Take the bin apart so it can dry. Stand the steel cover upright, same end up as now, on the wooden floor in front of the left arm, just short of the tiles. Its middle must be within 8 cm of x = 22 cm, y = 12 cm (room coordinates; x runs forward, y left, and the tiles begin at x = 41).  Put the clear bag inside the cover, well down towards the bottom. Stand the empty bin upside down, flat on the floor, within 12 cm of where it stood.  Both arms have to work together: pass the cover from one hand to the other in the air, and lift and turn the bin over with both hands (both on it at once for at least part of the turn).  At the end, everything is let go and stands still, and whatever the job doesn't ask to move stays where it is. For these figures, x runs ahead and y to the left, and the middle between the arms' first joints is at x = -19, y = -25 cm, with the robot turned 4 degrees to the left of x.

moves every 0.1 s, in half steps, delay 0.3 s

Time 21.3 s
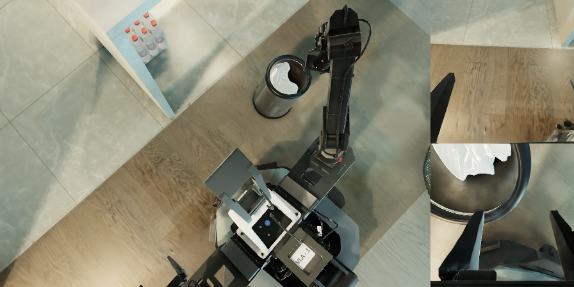C581 R596751362501600501598499482056 L453703187434542562569501573101

R516506499497506500500
R516504499499506501500
R511502497
R506500497
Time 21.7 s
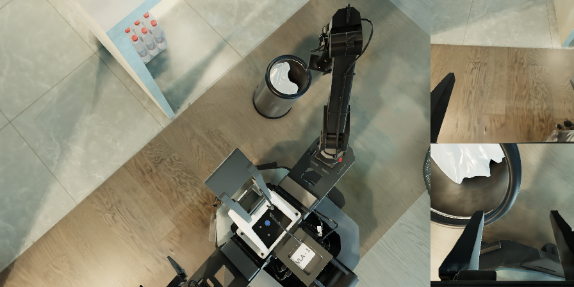C581 R599752363501600501598499479056 L453703187434542562569501573101

hold
hold
R501528499
R503556497
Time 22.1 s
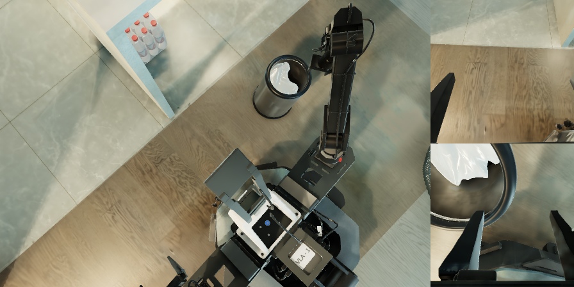C581 R600753362500600500597500477056 L453703187434542562569501573101

R502574493
R500574489
R499546493
R500538494
R500536497
